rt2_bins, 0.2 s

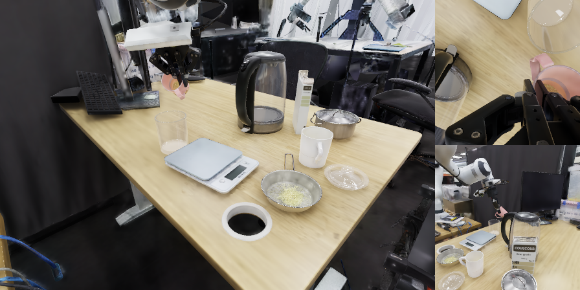R 743 172 186, 17 -33 -93, 76 65 -9, 9. Camera 202 527 344, 66 -57 -49, -67 -74 -3

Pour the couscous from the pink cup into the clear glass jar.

0 128 128 127 128 128 128 255
